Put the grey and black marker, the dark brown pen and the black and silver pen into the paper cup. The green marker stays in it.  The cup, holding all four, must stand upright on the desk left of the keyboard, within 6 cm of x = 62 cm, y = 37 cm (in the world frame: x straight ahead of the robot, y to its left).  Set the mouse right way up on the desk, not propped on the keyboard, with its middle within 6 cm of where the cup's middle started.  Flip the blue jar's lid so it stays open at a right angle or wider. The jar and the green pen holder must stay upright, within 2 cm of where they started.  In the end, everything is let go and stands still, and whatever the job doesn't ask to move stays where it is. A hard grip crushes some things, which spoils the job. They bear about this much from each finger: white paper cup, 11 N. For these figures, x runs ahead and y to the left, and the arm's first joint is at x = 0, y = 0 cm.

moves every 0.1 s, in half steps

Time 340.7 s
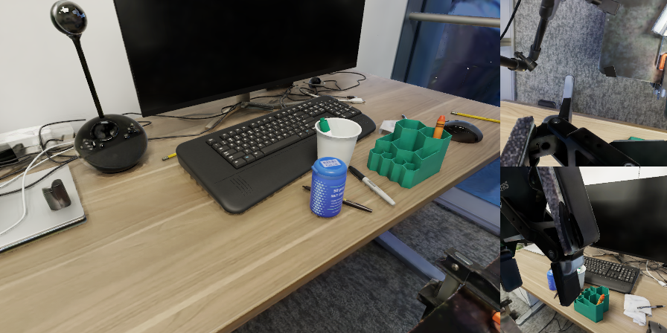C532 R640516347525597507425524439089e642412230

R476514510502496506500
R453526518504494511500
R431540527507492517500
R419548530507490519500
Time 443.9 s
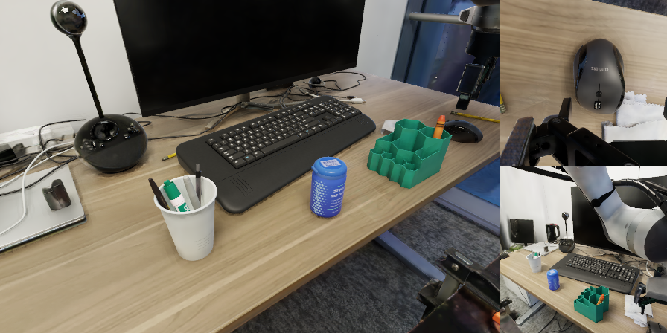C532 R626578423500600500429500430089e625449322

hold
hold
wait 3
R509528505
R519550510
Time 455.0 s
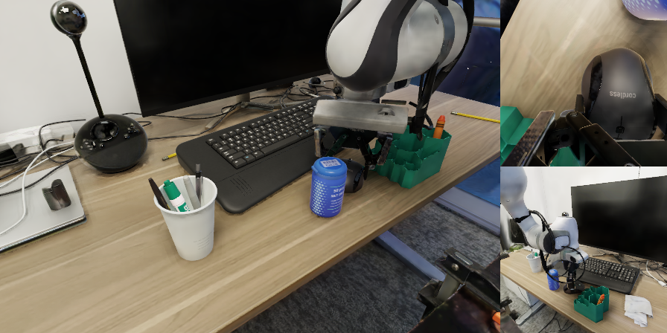C532 R546595380502600501407501537066e584449304

R493504498
R496504500497502503523
R497502499496502501523
R497500499498500501523
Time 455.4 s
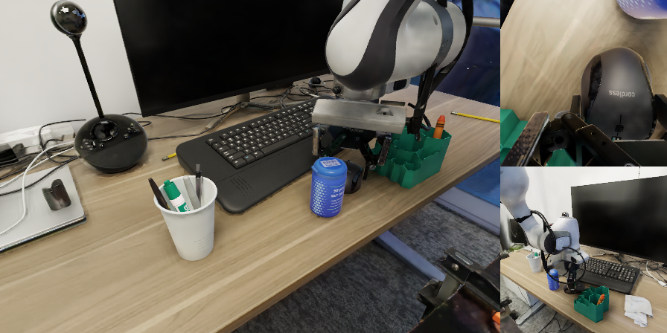C532 R546595380500600501407500538077e585449306

R499500496498500501516
R500502494497498499507
R502502495
R503502497
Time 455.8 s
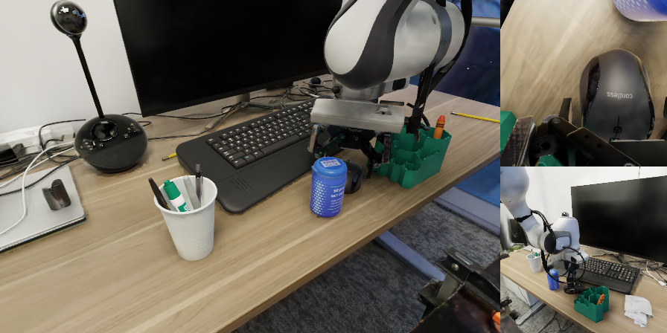C532 R545595380500600500408500538089e585449306

hold
hold
hold
hold
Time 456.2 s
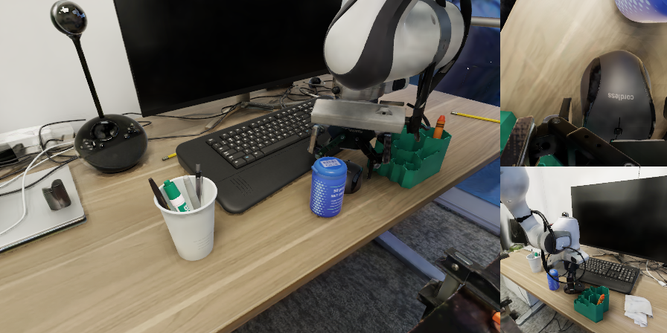C532 R545595380500600499407500537089e585449305

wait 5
R502472499
R502444499
R502426495499506503500
R501414487496510506500
R503422475491522510500
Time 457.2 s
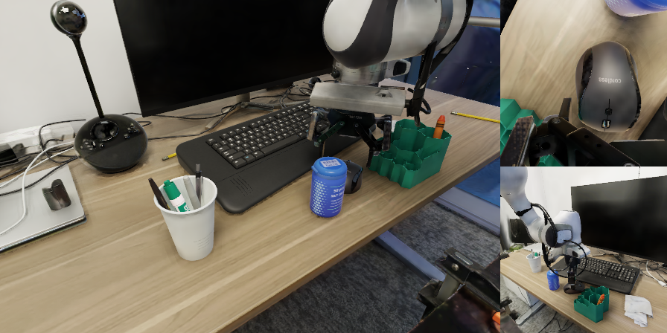C532 R544588381498600499408499539089e586446304

R509436464488530513500
R515454455483538517500
R517466450482544520500
R514472449479546523500
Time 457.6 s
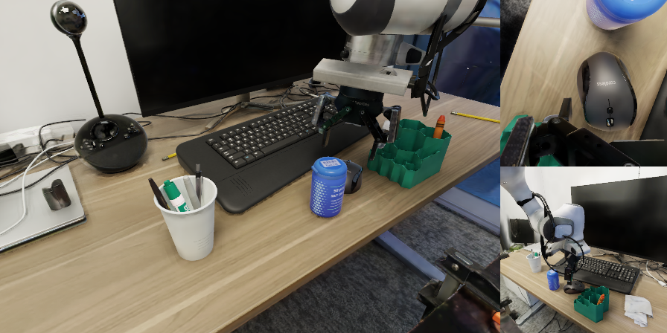C532 R545583378489599492416495555089e590441303

R514472447479548523500
R512468448479548523460
R510466449479548523460
R509464447480548521460
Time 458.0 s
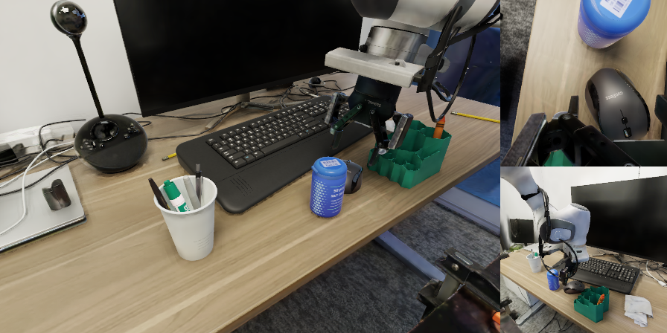C532 R545581374474596486432492573071e596438304

R509464447480548521460
R512466448480548521460
R512466448478550521460
R514472460484536515460
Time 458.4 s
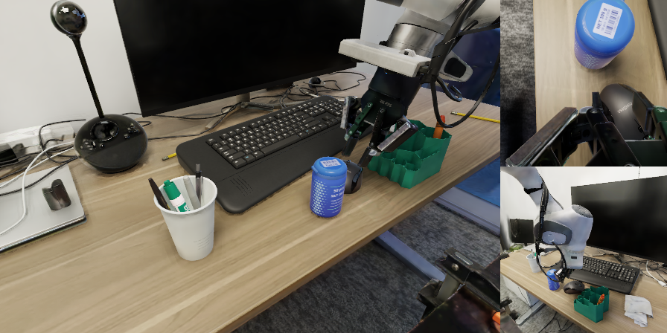C532 R545579369460590484451493587032e601435304

R515472462487532511464
R513474463487530511473
R511474461487530511483
R513474463487528511493
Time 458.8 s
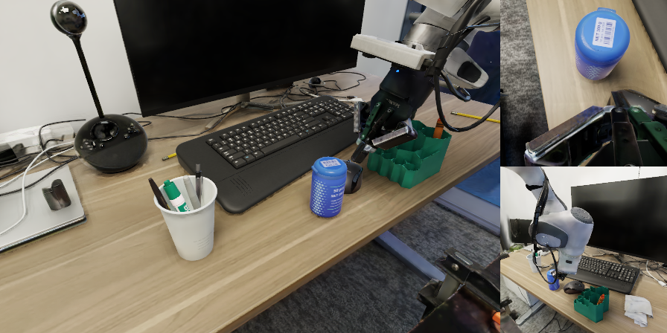C532 R545577366451586485465497594000e605433304

R516474464489528511500
R518474465489528511500
R517476467491522510500
R519480471495514504500
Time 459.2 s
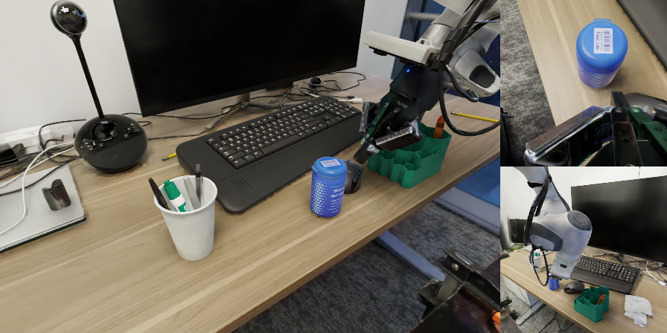C532 R545576364444582487477500597000e607432304

R516482476496508501500
R515484479
R512486480
R512486482
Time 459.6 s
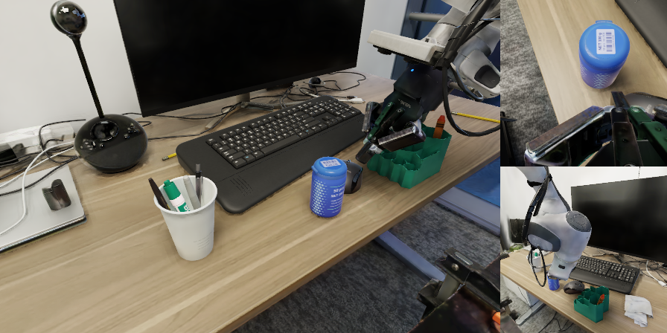C532 R545575363443581487479500598000e608431303

R513488484
R511490489
R507494495
hold
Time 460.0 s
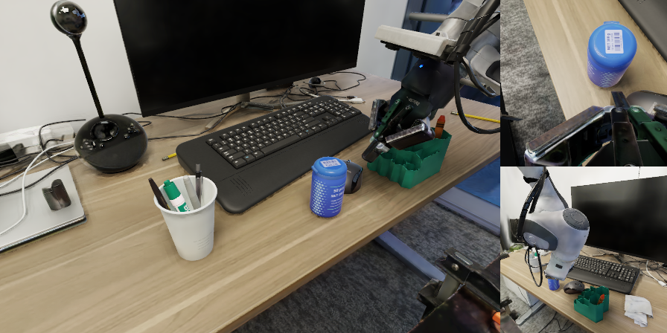C532 R547573361443581487479501598000e609429301

R499504503
R500506504
R500506504
R500506504
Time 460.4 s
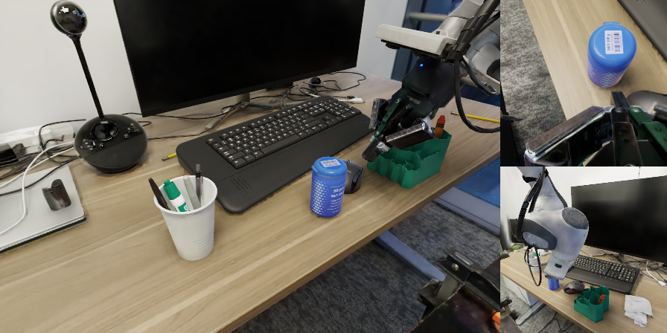C532 R547573361443582488480501598000e609429301

R500506504
R499506503
R499506503
R499506503
R499506503
R499506503
R497504503
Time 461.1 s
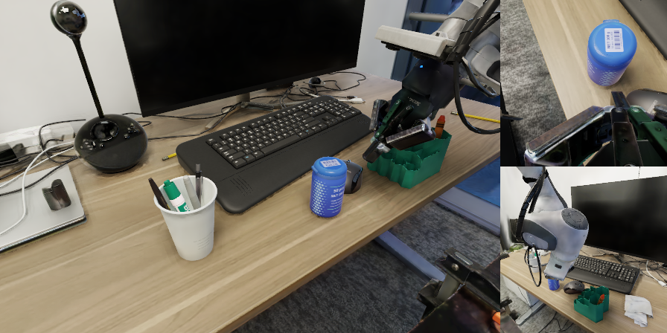C532 R547573361444582488480501598000e609429301

R497502503
R497500503
R497500503
R497500503
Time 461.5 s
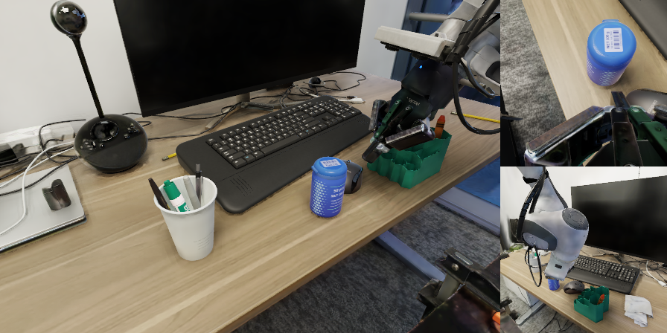C532 R547574361444582488480501598000e609429301

hold
hold
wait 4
R488514496
R474526493
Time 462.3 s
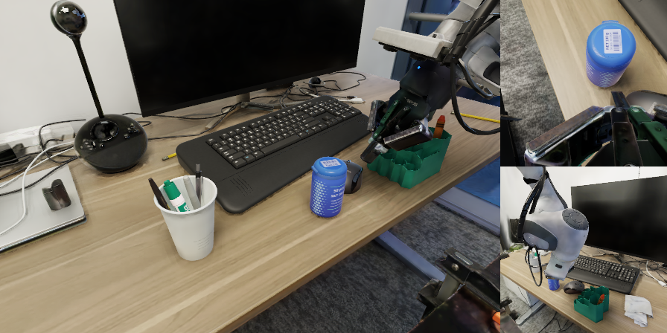C532 R546574361444582488480501598000e609430302

R464532491
R458534491
R458520493
R462506498
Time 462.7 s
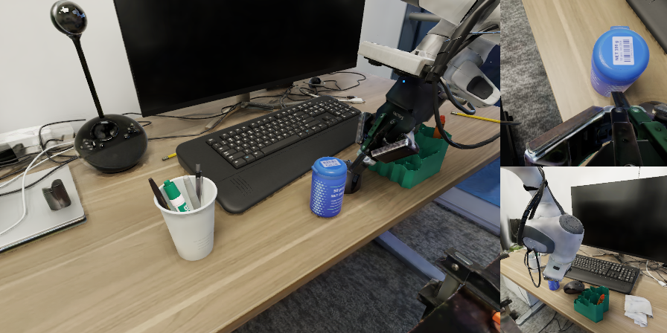C532 R541579359445583486478501597000e606432304

R468492502
R475482501
R479476502
R483470500
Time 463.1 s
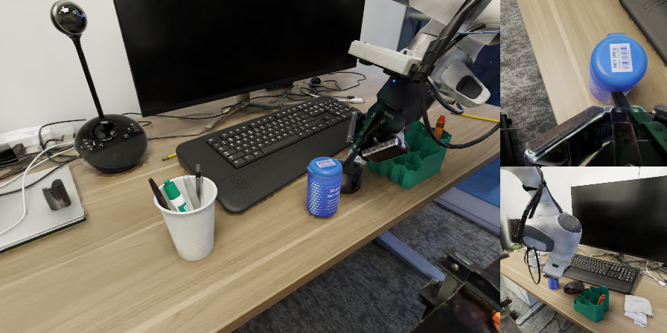C532 R538578359445582487478501598000e605433304

R484462498
R485456495
R482450492
R480448488
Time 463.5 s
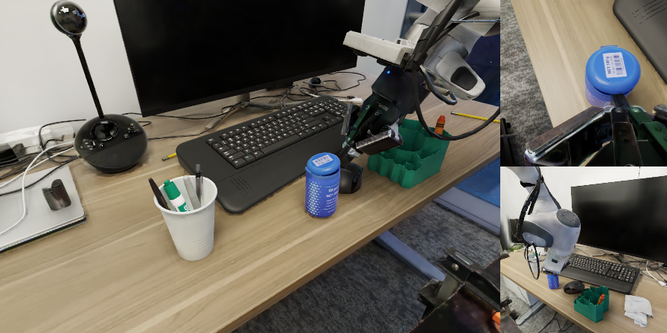C532 R535575360444582488479501598000e604432302

R472450483
R466454479
R461466477
R461476479
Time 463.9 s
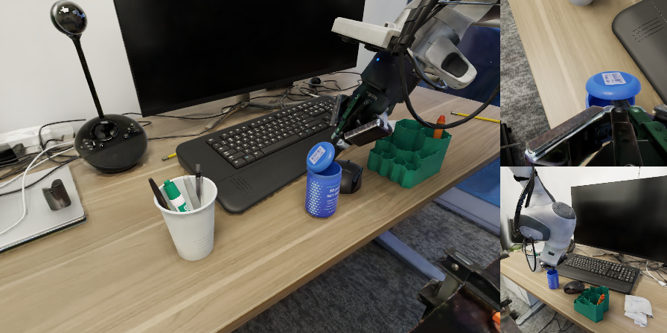C532 R529569358444582488479501598000e603430299

R468484485
R481488490
R485490495
R488492496
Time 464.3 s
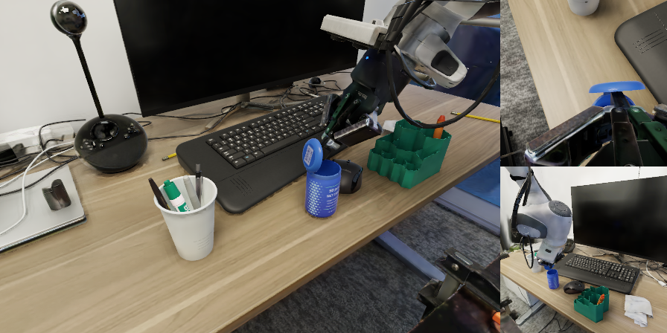C532 R525569356444582487479501598000e602429298

R485494495
R481494495
R481496495
R481498497
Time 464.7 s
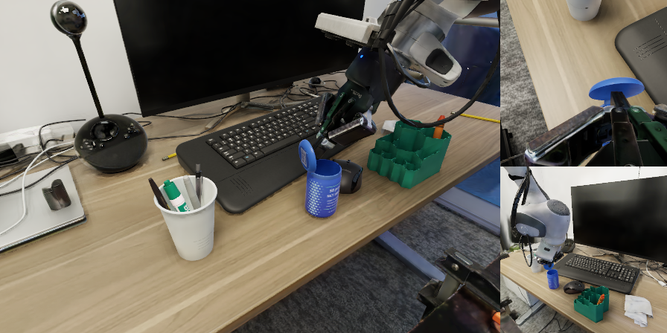C532 R523568356444582488479501598000e601429298

R487500499
R493502498
R498502501
hold
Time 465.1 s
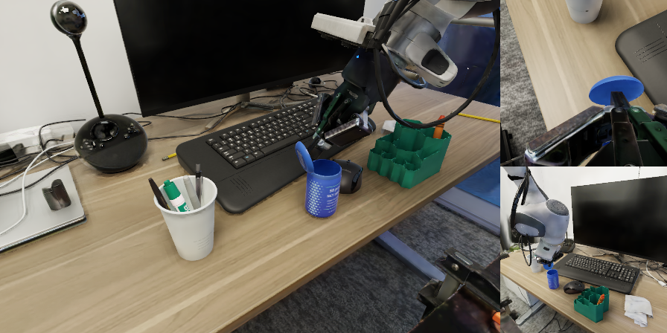C532 R522568355444582488479501598000e601430298

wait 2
R517484506
R538470509
R555454513
R569440511
